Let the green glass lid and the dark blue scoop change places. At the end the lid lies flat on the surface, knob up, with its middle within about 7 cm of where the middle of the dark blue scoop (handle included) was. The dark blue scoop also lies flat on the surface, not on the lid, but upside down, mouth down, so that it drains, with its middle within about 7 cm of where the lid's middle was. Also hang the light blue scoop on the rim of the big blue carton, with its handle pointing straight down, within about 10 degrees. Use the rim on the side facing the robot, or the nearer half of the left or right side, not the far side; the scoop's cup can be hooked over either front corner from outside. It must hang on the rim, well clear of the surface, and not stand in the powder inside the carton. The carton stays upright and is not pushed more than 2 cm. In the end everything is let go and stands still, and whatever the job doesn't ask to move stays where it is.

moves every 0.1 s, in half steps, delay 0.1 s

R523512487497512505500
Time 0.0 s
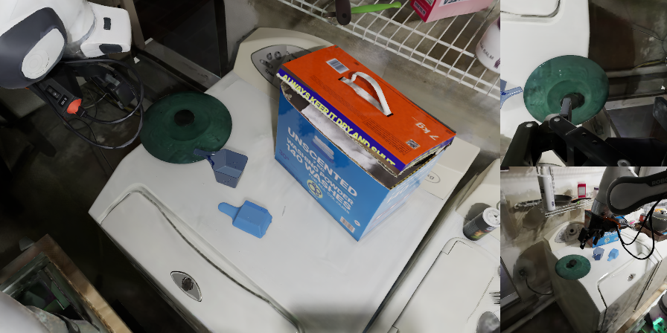C558 R430640383495596526422480559088e388560255

R548524471493524511500
R559528466493528512500
R568532461490534516500
R568532456489538518500
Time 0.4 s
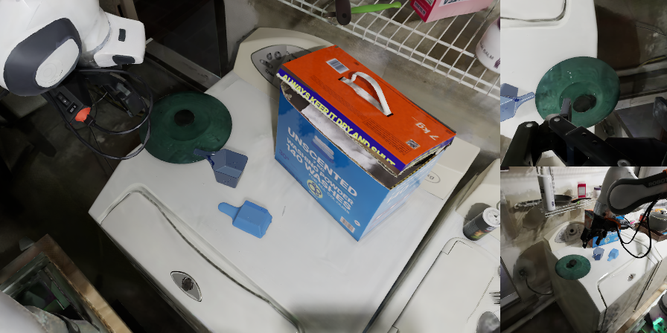C558 R436643379494597525428479566088e389560256

R557528462491534517500
R559528461489536518500
R561530459489538520500
R552526464491534519500
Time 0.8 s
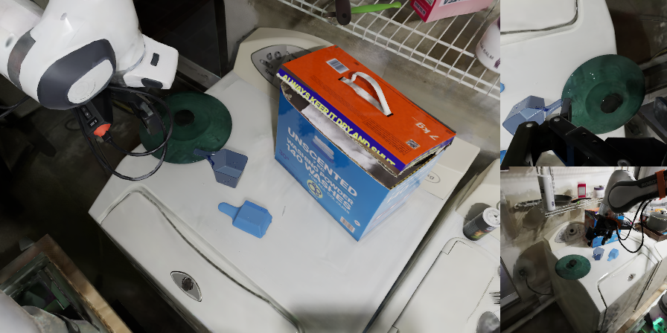C558 R446648373492597522443478579088e390559259

R555528462489536520500
R559528461490538522500
R551522468491534519500
R555524469492536521500
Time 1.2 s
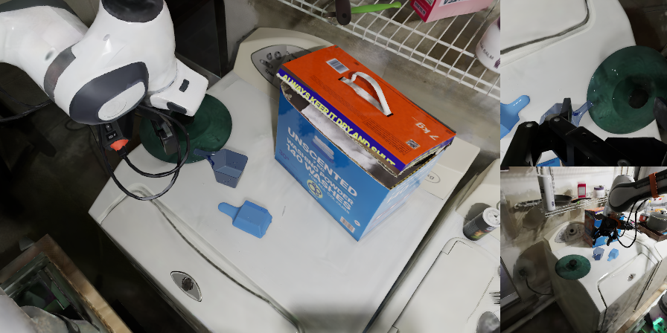C558 R456653367488597519459478588088e392558262

R559524468490538522500
R553518474492534521500
R559518474490536522500
R565520472490538524500
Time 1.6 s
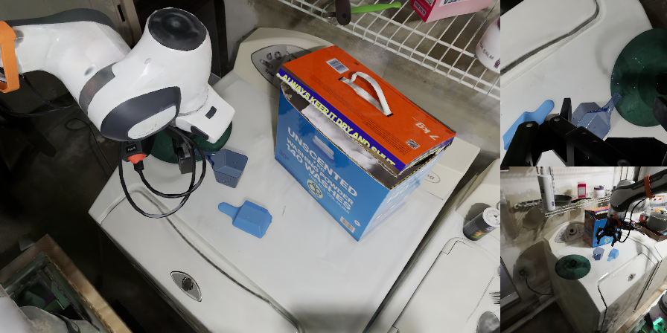C558 R465659361484597517476479595088e396557266

R558518476492534521500
R563520475492536521500
R567522473490538522500
R562520477492536521500
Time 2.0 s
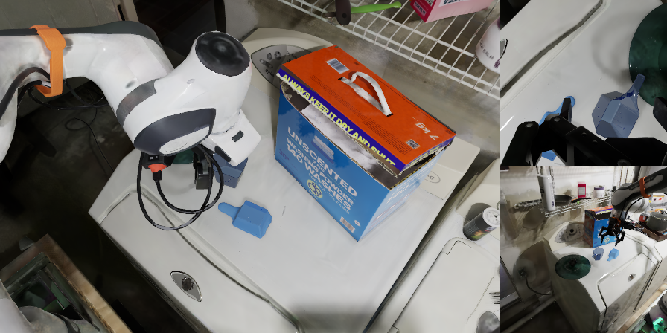C558 R473662355480597517492482598088e401556270

R565522474492536521500
R569524473490538522500
R565522474492536521500
R572522474490536522500
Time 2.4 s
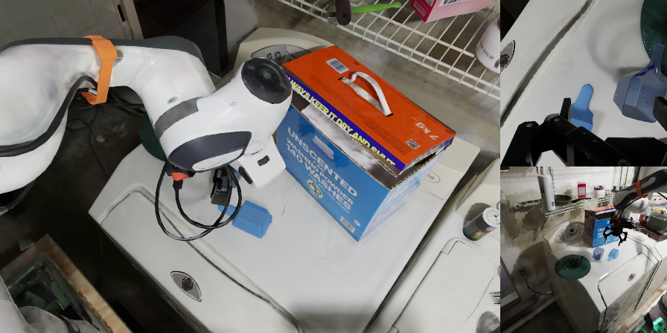C558 R483667350476596516511486598088e408556275

R570522475491534519500
R566520478491532519500
R552514486494526516500
R543510491494522514500
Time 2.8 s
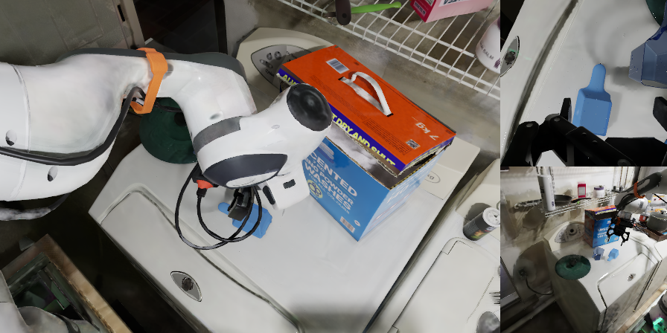C558 R494673343471594516529493595088e417558280

R536506493495520512500
R532502495495518512500
R528500496497516509500
R524498497498514509500
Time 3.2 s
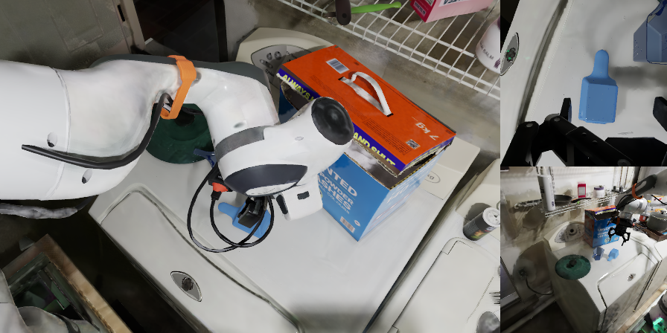C558 R499675341469594516537497593088e422559283

R520498498498512509500
R518496499498512509500
R518496499498512509500
R516496499498510509500
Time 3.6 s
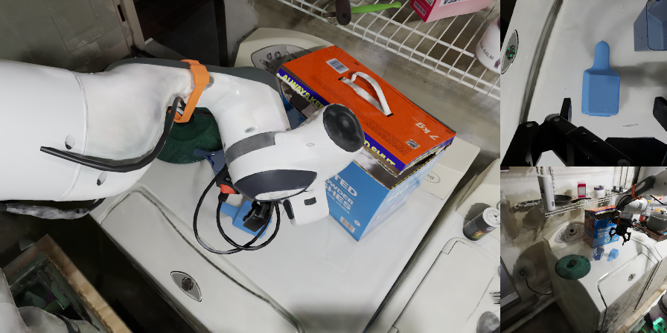C558 R502677339469594516541498591088e425560284

R513494502500508508500
R508492506500506506500
R504490507500506506500
R502490508502504506500
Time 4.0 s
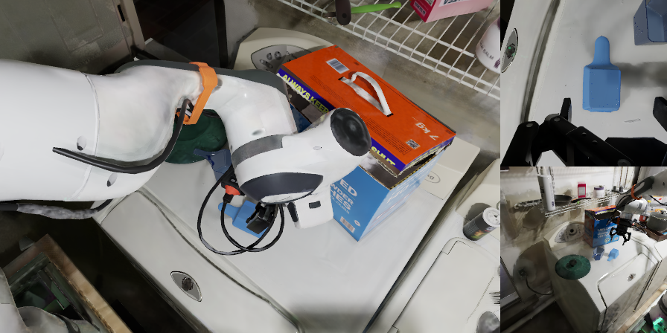C558 R503677338468594516543500590088e426560284

R502488508502504506500
R502488508502504506500
R504490505501504504500
R503494503
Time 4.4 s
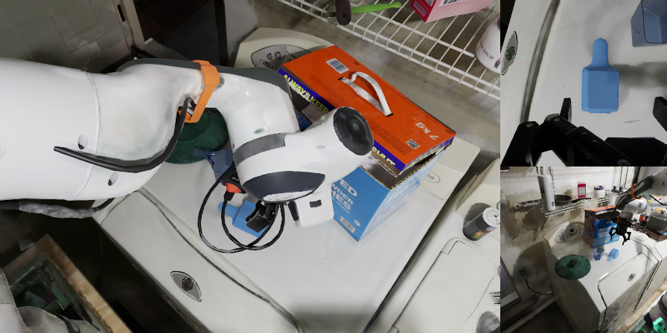C558 R503676339467593516544500590088e426560284

hold
hold
hold
hold
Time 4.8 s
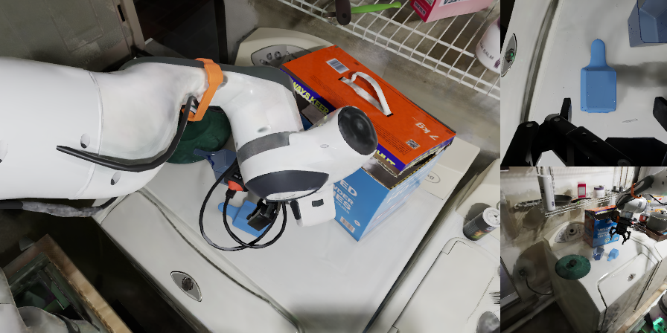C558 R504676339466593517545500589088e427560285

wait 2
R500522508
R499544519
R498560520
R498570520
R496564516
R493556511
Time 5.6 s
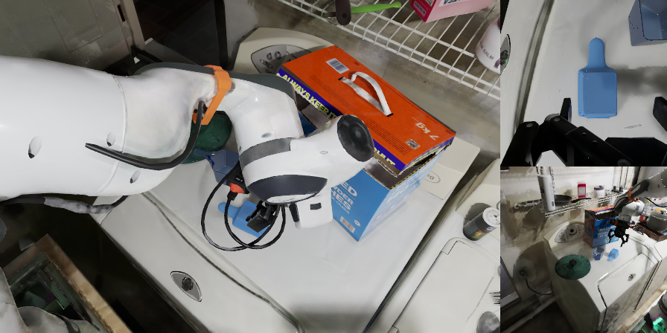C558 R503683341465592517546502589088e430562287

R492546509501496496500
R492542507503494495500
R489538503503494495500
R487536500505494494500
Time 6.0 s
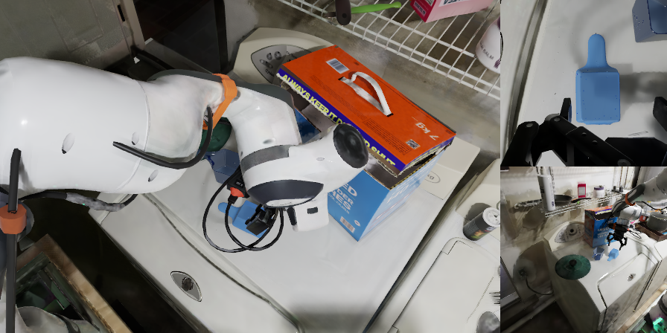C558 R503689342464592516547503588088e433563290

R487532498505494494500
R489528497504496493500
R488526495502496493500
R488524495502496493500
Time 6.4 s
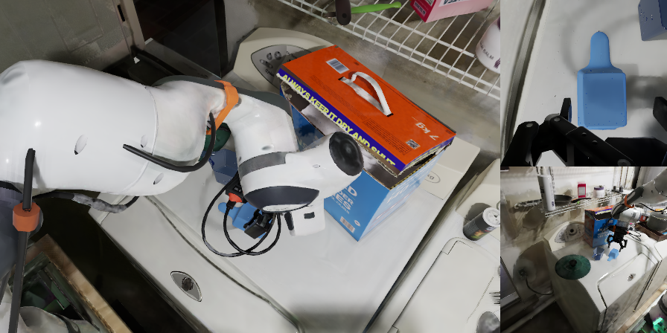C558 R502693341464592516547503588088e434564290

R486524496503494495500
R489520497505494494500
R491516498505494494500
R494512500504494493500
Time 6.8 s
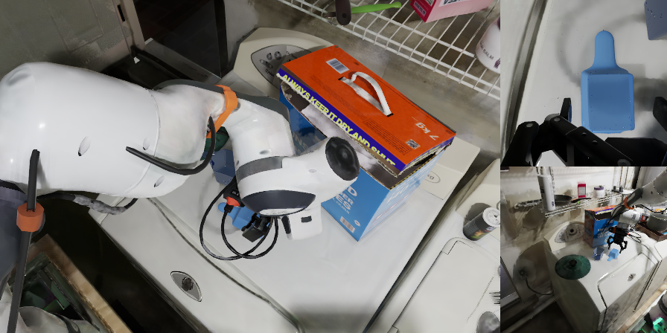C558 R501695341464592516547503588088e435564290

R496510499502494493500
R496508499502496493460
R496508499502496493460
R494506500503496495460
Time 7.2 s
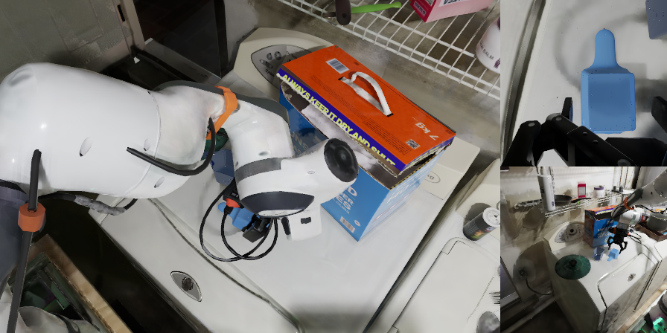C558 R501696340465592516546502589081e435564291

R492502500501496498460
R494498502501498498460
R496494501501500498460
R498494501502500499460
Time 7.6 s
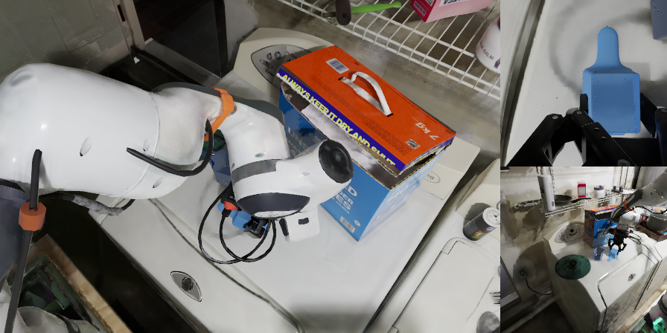C558 R501697340466593516545501589056e434564291

R498496499500500500460
hold
hold
hold
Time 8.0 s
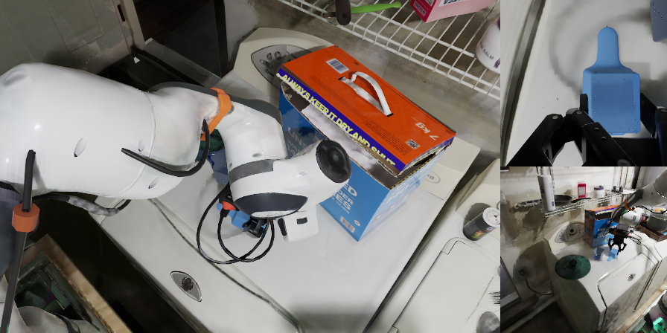C558 R500696341466593517545500590056e433563290

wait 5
R497474497510490497490
R494446493520478492490
R495426489529468487490
R495414483533464486490
R505418475535464483490
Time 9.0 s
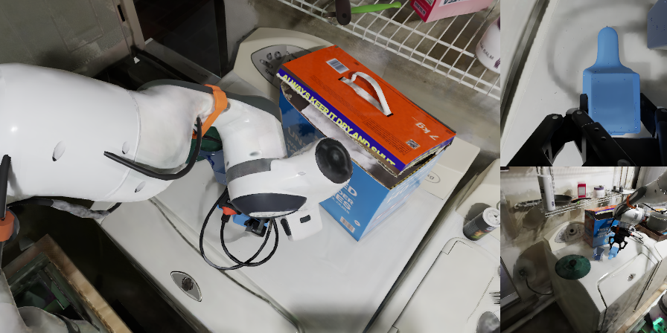C558 R501691341469593521534491593056e430562287

R515426473537462483490
R528440469534462481490
R538450466533462479490
R546456465532462480490
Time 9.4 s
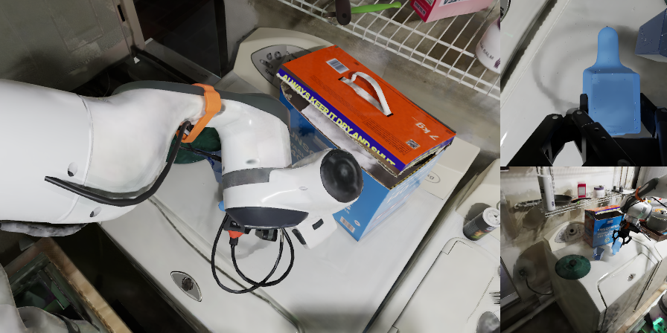C558 R504680337473591531515472595056e424559281

R551458468531460478490
R556458471530460476490
R561456473530460474490
R563456473529462472490
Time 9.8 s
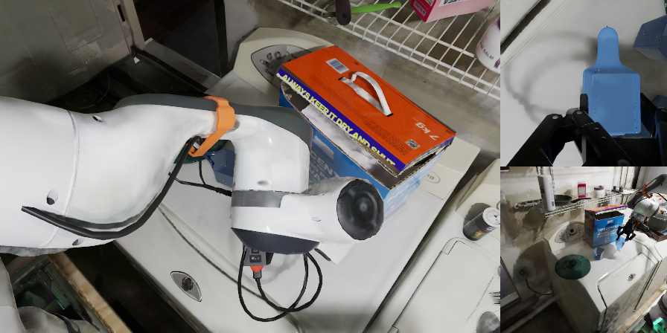C558 R511674332478589540492457590056e423559279

R565456472527462473490
R565456472527462471490
R565458472524462470490
R567462473524462468490
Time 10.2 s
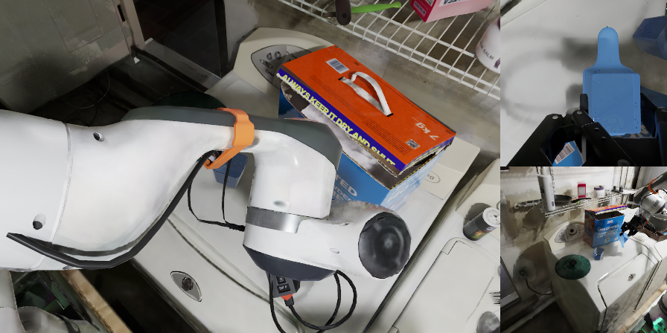C558 R519668327483586548469449580056e423559277

R568464475521462466490
R568466475521462466490
R570468477519462467490
R570470477517462466490
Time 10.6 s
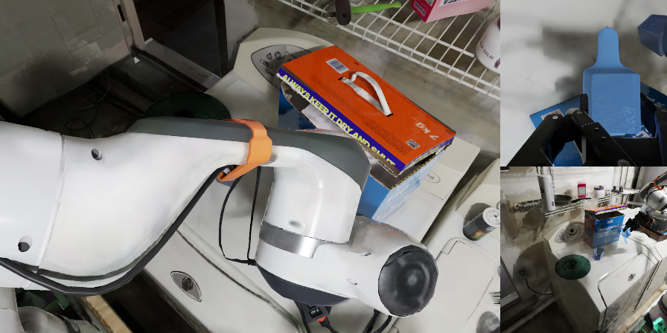C558 R527662323489583555446449567056e424559276

R572472476516462464490
R572474476516462462490
R572472476514462462490
R572472476514464462490
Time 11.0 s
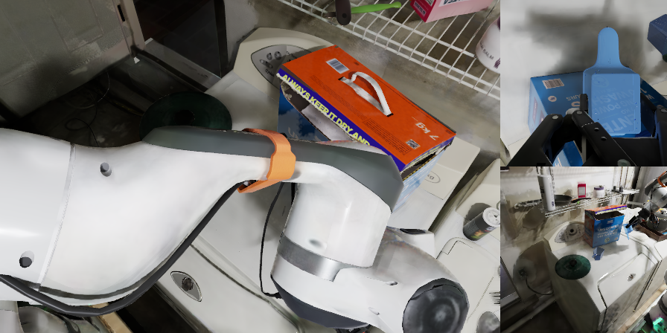C558 R535656320495579560426456551056e426559276

R572472476513464461490
R572474476511464461490
R570474475511464459490
R555484481506474471490
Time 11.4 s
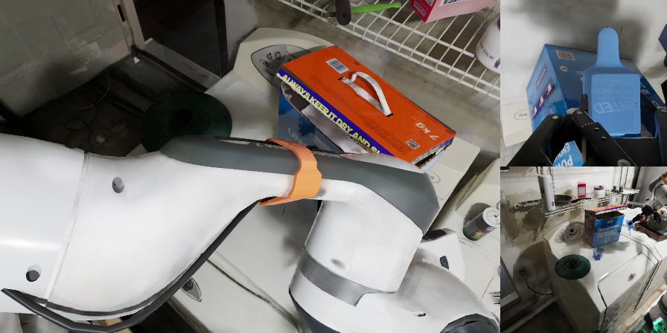C558 R543651317500576565411471535056e429560276

R552486484506476473490
R548488486505476475490
R548486486505476475490
R542492487503484482490
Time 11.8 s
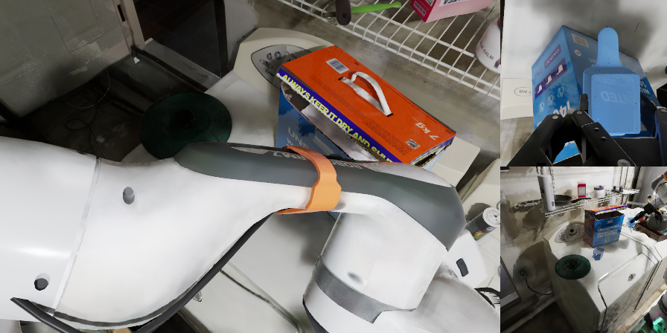C558 R548648314504574567404484524056e431561276

R538494488504486484490
R535496492502486487490
R534494490502486487490
R534494490502486487490
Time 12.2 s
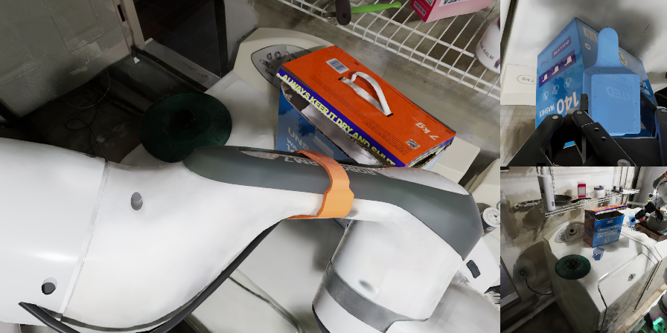C558 R551646313506573568402491517056e433562276

R536494489504488484490
R534496490504488484490
R531498491503490489490
R525502492502492493490
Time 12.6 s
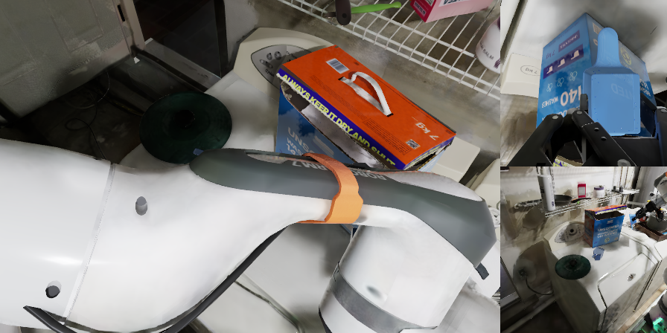C558 R553645312508572569401498512056e434562276

R521504494
R520504496
R518504497
R518504497
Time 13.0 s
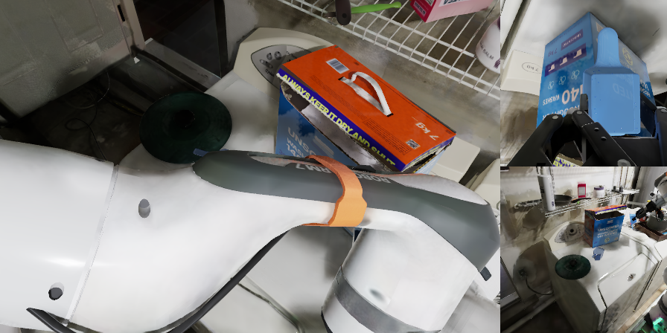C558 R554645312508571570401500511056e434562276

R517504495
R513504496
R508504498
hold
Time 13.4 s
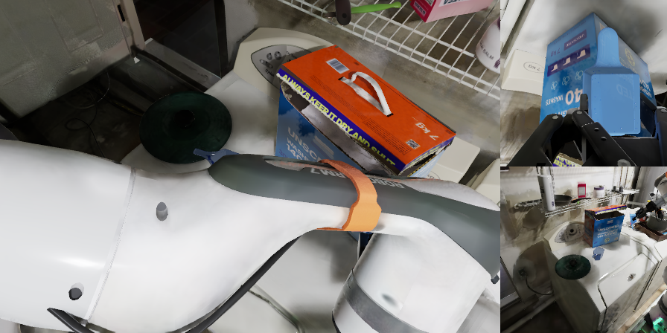C558 R556645311507571570400501509056e437563276

hold
R496496501
R496496501
R496498501
R496498501
R496498501
R496498501
R496498501
R496498501
R496498501
R496498501
R496498501
R496500501
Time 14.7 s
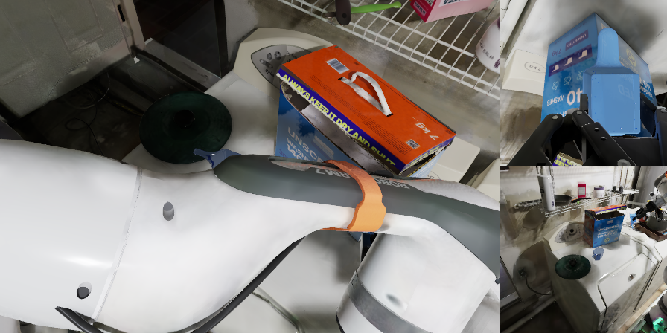C558 R557645311507571570400501509056e438564276

R496500501
R496502501
R496502501
R498502515515500500490
R501500531529500500490
R504502541541500498490
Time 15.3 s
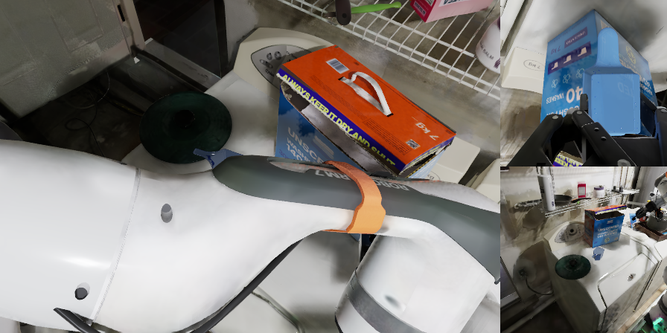C558 R556644313507568573400500510056e438564276

R510506541544498495490
R515512535538498495490
R518514532530498495490
R517514530518498497490
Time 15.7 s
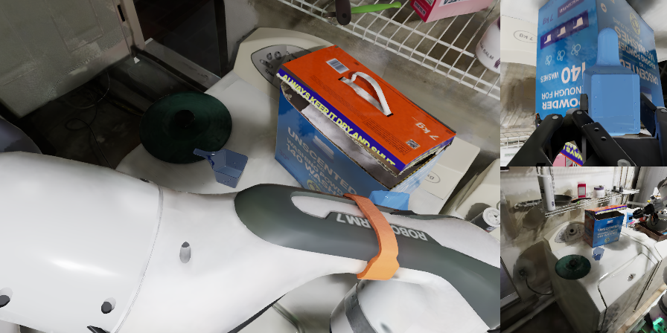C558 R556643319508551586401499510056e440565276

R517512528510498497490
R516510524
R517510522
R519510513
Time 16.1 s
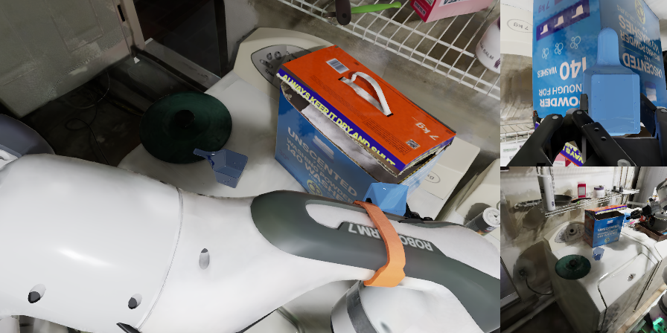C558 R556644324508545589400498510056e442566277

R519518507
R522524504
R520530504
R518536505
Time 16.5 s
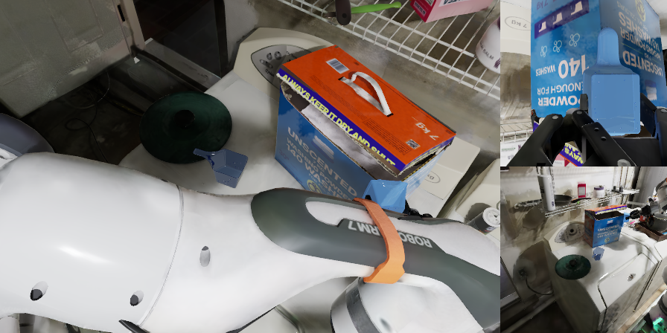C558 R556644325508545589400498509056e442566277

R518534505
R516530504
R516524504
R516520504
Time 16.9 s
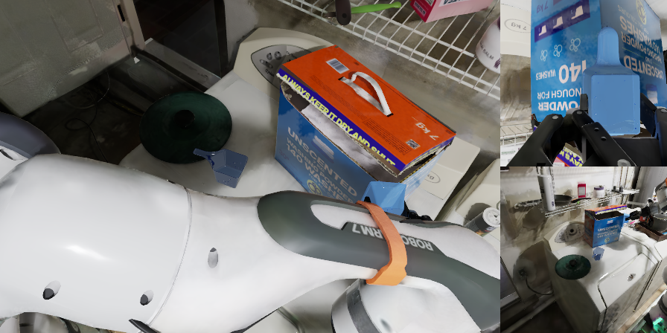C558 R556645325507545589400498509056e443566277

R515518502
R515518502
R515518502
R515512502
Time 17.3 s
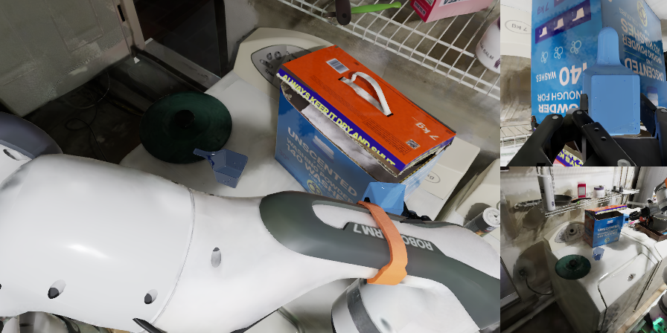C558 R557646325508545589400499509056e443567277

R513510500
R513510500
R513510500498500499533
R513510500498500501533
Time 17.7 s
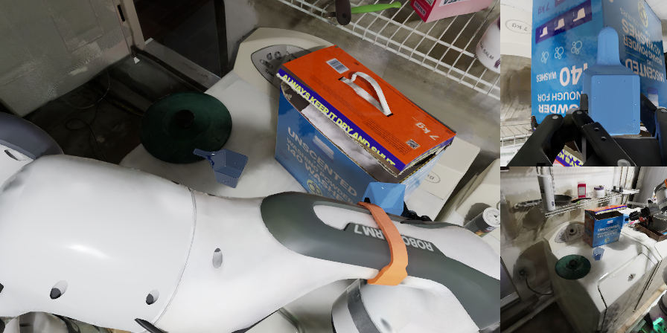C558 R557647325508545589400499509056e444567277

R513510500498500501533
R510506499500500500525
R508498498500500500515
R505492494499500498506
